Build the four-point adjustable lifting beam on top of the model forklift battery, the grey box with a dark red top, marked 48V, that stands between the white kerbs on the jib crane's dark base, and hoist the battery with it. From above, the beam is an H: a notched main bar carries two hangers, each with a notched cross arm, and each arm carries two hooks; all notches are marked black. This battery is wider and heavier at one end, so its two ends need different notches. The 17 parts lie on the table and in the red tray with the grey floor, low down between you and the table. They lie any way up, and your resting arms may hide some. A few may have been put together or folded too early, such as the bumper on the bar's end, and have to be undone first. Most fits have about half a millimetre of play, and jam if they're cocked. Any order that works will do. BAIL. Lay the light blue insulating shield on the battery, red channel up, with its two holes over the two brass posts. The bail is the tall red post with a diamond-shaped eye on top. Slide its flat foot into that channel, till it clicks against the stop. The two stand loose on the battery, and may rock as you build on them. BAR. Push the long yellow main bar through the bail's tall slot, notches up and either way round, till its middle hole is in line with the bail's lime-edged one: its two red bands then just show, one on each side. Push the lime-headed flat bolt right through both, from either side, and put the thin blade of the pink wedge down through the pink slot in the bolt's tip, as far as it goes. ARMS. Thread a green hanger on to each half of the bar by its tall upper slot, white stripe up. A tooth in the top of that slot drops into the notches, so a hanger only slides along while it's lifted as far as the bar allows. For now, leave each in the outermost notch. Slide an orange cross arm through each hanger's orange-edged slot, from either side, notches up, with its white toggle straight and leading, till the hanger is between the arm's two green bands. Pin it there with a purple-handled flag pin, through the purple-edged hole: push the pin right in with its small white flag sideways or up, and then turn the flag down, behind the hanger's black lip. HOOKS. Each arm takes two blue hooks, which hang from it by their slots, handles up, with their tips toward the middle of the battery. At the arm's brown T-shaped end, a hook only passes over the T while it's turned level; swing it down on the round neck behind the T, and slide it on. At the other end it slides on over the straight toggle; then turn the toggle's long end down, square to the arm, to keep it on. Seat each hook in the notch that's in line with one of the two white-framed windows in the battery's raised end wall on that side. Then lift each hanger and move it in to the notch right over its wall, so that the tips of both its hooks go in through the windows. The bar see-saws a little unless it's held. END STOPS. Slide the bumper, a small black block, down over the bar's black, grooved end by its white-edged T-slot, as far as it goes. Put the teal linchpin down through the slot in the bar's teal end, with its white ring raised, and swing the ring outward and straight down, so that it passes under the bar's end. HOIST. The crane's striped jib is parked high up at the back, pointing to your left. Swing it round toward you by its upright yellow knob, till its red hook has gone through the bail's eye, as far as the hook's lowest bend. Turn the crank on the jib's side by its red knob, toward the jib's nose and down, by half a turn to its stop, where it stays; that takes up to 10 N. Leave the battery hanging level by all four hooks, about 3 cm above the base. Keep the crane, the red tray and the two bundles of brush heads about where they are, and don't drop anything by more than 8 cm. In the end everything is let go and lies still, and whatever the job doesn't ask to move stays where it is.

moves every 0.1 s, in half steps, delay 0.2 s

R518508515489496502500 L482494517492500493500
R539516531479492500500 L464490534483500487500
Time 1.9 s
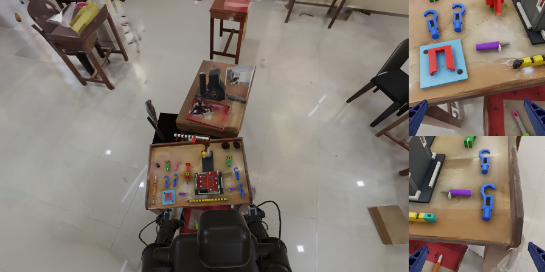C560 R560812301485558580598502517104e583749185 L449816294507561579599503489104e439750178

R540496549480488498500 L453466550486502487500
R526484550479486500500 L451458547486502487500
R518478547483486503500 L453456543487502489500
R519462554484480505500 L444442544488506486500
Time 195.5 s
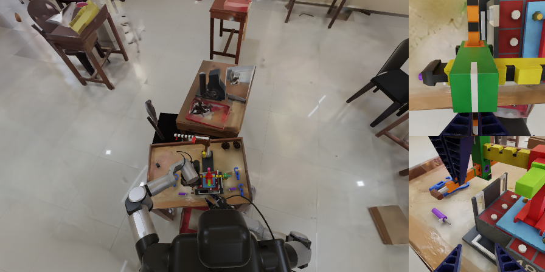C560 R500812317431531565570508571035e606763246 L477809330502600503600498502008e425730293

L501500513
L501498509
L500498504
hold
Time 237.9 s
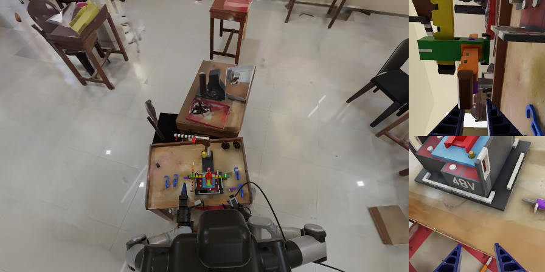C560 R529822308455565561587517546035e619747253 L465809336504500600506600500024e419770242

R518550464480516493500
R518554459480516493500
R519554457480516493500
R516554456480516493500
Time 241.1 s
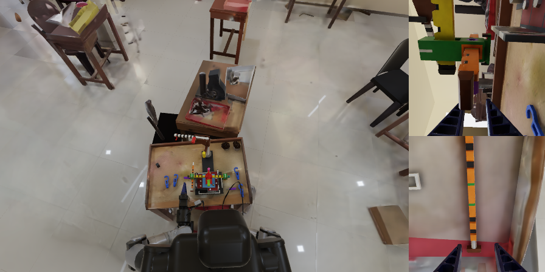C560 R522881270499600502599501486035e574776252 L465809336505500600506600500024e419770242

Re498498513
hold
hold
Re502492531
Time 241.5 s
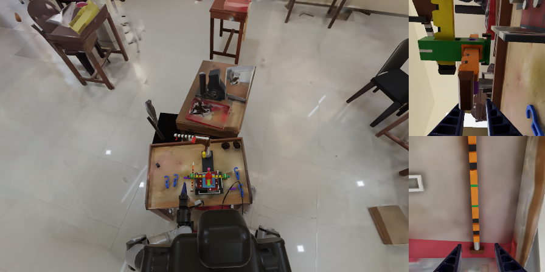C560 R521881271499600501599501485035e573776255 L465809336505500600506600500024e419770242

Re504482560
R503502505e502476571
Re494472570
R508502502
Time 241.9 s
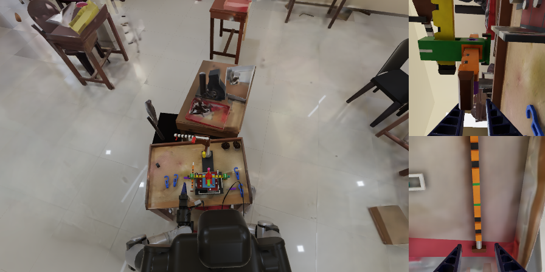C560 R520881271498600501599502485035e574774260 L465809336505500600506600500024e419770242

R514502504
R511502498
R504500500
R504500502
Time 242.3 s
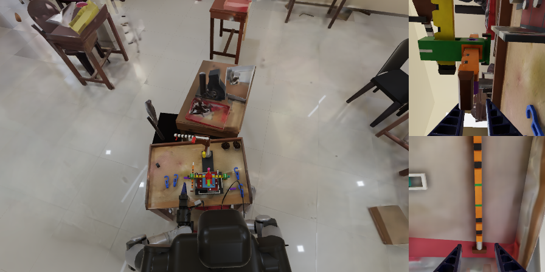C560 R520881271499600501599502486035e574772266 L465809336505500600506600500024e419770242

hold
hold
R502518499
R500534500499500503500
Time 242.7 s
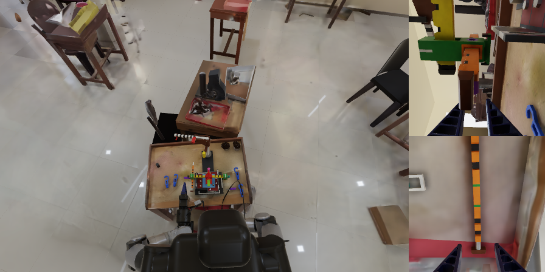C560 R520881271499600501599501485035e573771268 L465809336505500600506600500024e419770242

R499532498
R502526496
R498522497
R501520497
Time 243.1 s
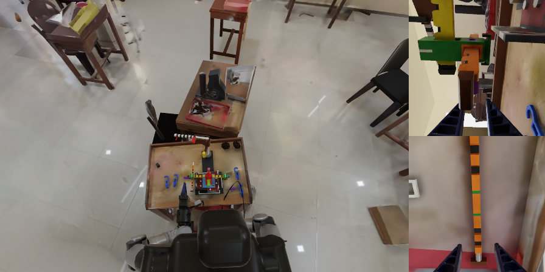C560 R520886271498600501599503485035e571772267 L465809336505500600506600500024e419770242

R501516497
R501512497
R498512497
R498512497
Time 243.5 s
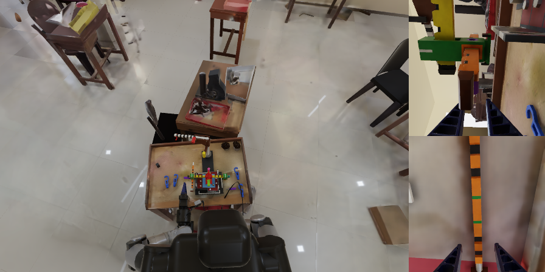C560 R520890271498600501599502485035e568772266 L465809336505500600506600500024e419770242

R500512496
R501508497
R499504498500498500465
R499502498501498502465
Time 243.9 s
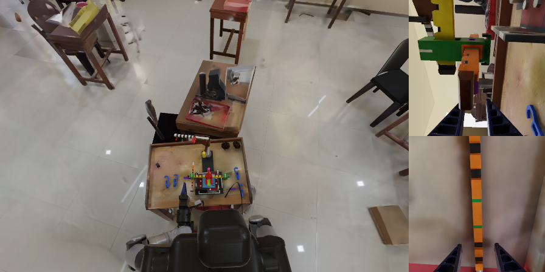C560 R520892271498600501599502485035e566773265 L465809336505500600506600500024e419770242

R499500498501500502479
R501500497500500500494
R498500497500500500494
R499500498500500500494
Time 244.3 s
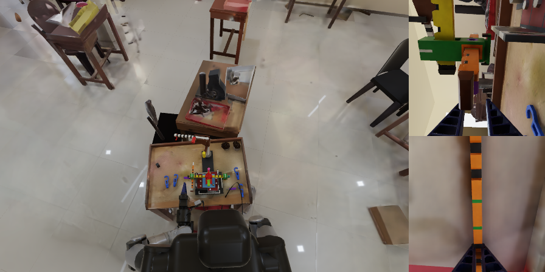C560 R520893271497600502599503486007e566773265 L465809336505500600506600500024e419770242

hold
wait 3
R500482500
R500464500
R497444502
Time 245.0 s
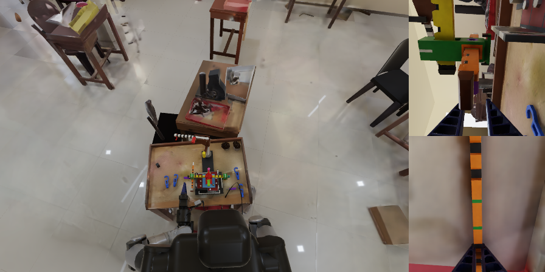C560 R520892271498600502599503486007e567773265 L465809336505500600506600500024e419770242

R495430503
R493454504
R490484503
R497498502
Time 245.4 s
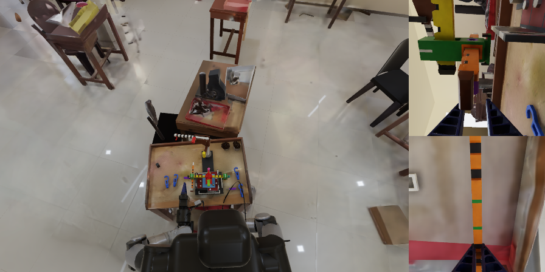C560 R521882270498600501599502486007e574771268 L465809336505500600506600500024e419770242

R499498503
hold
hold
hold
hold
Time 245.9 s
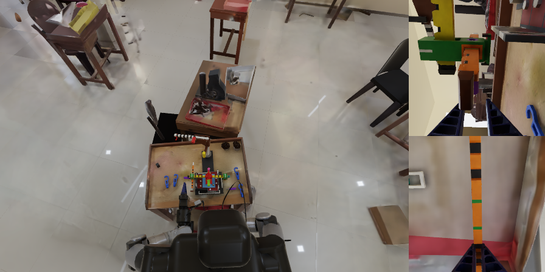C560 R520881270497600501599503486007e576770268 L465809336505500600506600500024e418769242

hold
R508480493497500499494 L493476492496500493500
R518460483496500500494 L488452486492502486500
R521448476494500501494 L493444481487504477500
R523442473 L504448479486504471500
R523438473496502500494 L515462482486504471500
R522438471494500501494 L520478486485504474500
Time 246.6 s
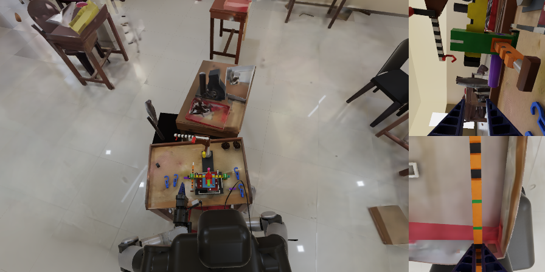C560 R525873267498600499599502486007e582768269 L463801334506506600517598493024e410764240

R521442472494500501494 L518484487487502477500
R522440478494500501494 L519488489490502478500
R520434482492502502494 L522494490490504478500
R520430486491502501494 L522496490487504477500
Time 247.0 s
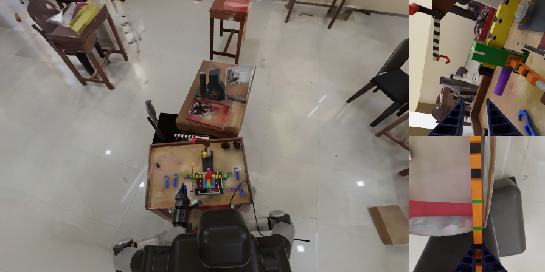C560 R530860262498600495599501485007e591764270 L467796331510514598534592483024e406761238

R509456492 L514496492492502486500
R506456499496500500494 L515498494494502485500e501502490
R512440500491500501494 L520504491489502481500
R513430506491500501494 L524502489487502477500
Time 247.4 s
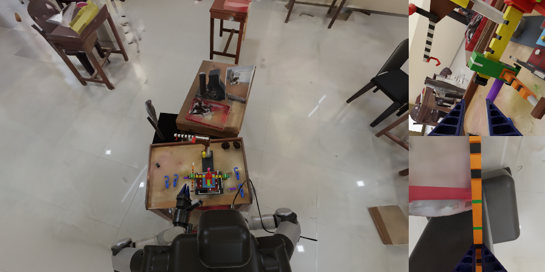C560 R534849260498599490599500484007e597759272 L470795330514519597545586476024e405760238

R507456505 L517498493492502486500
R500456512497500502494 L515500494492502486500
R499442519492502502494 L520504491489502481500
R497432532494502501494 L525504490490502478500
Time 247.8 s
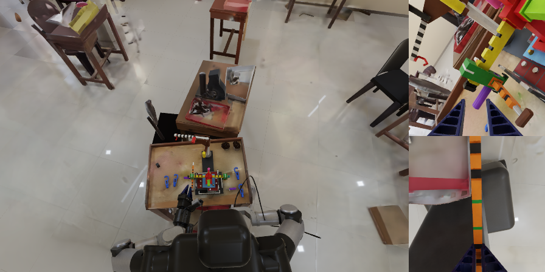C560 R536838260498599485599499483007e600754276 L474795328518524595555578470024e405760237

R498458520 L515504494492502486500
R492462526 L515504494492502486500
R490450531498498501494 L518504492491502480500
R485440546500498504494 L525504490490502478500
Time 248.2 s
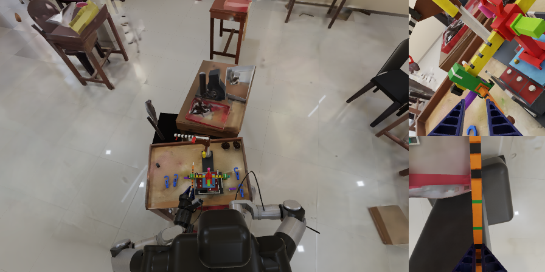C560 R536827265498598481598499482007e601749280 L478796326523528593564568464024e405760237

R490464527 L515504494493502488500
R488464528504498502494 L515504494492502486500
R486452531504496502494 L518506492489502481500
R479442544506494503494 L522506490487504477500
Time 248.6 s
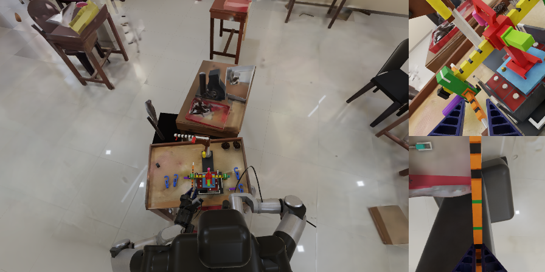C560 R534818271497598481599500483007e600744285 L482797325528531591571558459024e404759237

R485464527e487464530 L512504493492502486500
R484462525508494502494e488460532 L513504495492502486500e501502490
R487452530510492501494 L520506491488502479500
R482442536513492502494 L522506490489502476500
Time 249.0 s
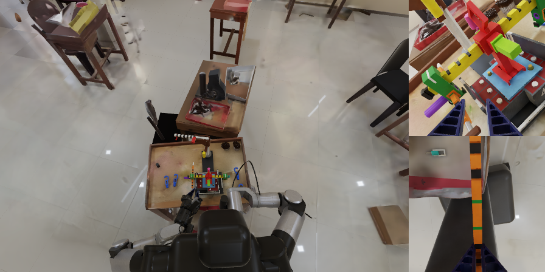C560 R531808278496599484599502487007e598738291 L485798323534533588576545454024e404759237

R487448545518486499494 L527508487487504473500
R491454549522480499494e481442532 L530514485482504469500
R502494552518482499494e494456517 L529514486480504470500
R514532552511486496494 L529514486482504469500
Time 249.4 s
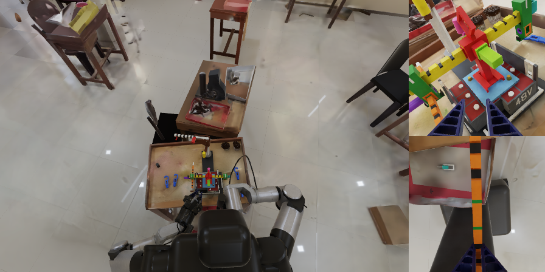C560 R528798286497600495600503495007e595731296 L491799321542534584582525448024e404759235

R517550541504494495494 L532514488482504469500
R515550533502498496494 L534518487481502467500
R512542525501498497494 L540518489481504467500e521520484
R509534520 L542522489482504469500
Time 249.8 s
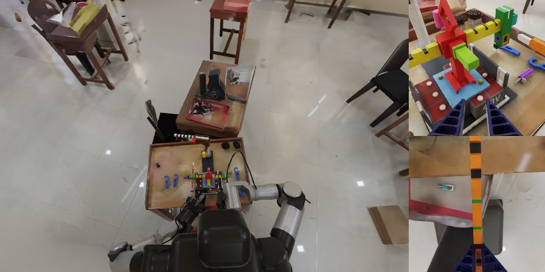C560 R530803296498600503600501504007e594727297 L498802318553534578583498444024e404759234

R506520510 L523514496490500483500
R503510501 L520514498492500491500
R501504497 L525514499492500491500
R501504497 L528514500494502490500
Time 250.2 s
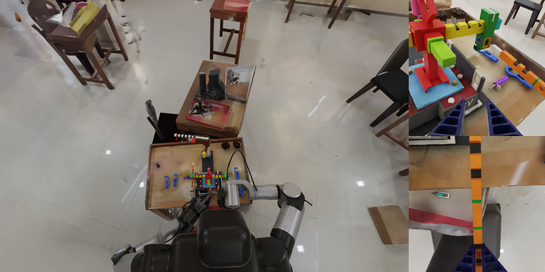C560 R531808300499600504600501504007e595729296 L505804316561531573580478443024e408763231

R501504497 L523512500495502491500
R501504497 L515510503496500493500
L513506502497500495500
L510508501497500495500
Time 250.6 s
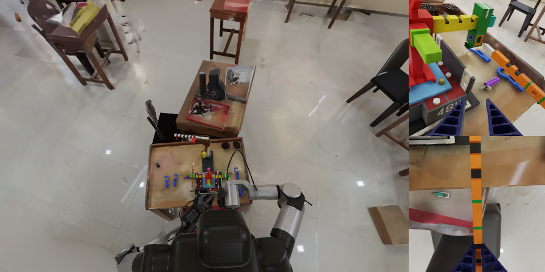C560 R532808300499600503600501504007e595729296 L510806316563530571577471444024e411766232

L511508498
L509506499498500497500
L509508499495500496500
L507508500
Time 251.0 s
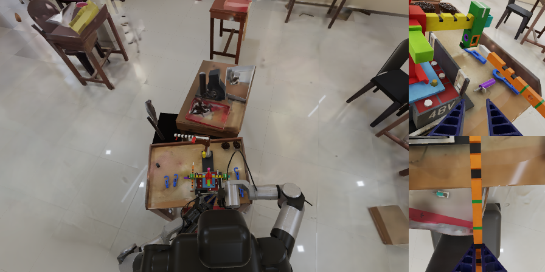C560 R532809300499600503600501504007e595729296 L513807316564529571576468444024e414767232

L504504500
hold
hold
hold
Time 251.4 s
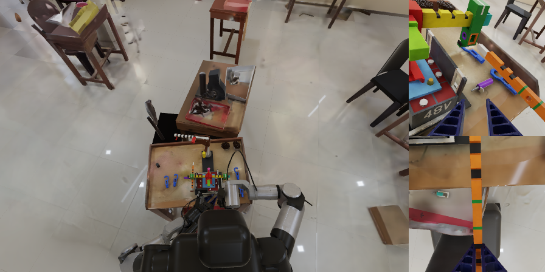C560 R532809300499600503600501504007e595729296 L514808316565529570576466444024e414768232

R500500504
R501500509
R500500512501498502494
R499498510
R501498509
R499498505
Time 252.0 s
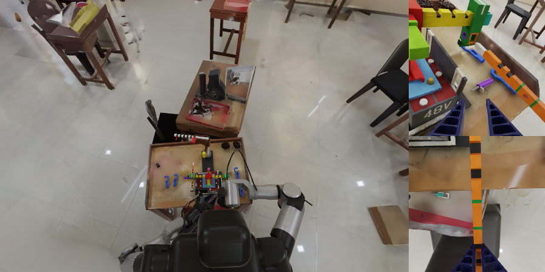C560 R532809301499600503600501506007e595729296 L514808316565529570576466444024e414768232

hold
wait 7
R500500504
R501500509
R500498512
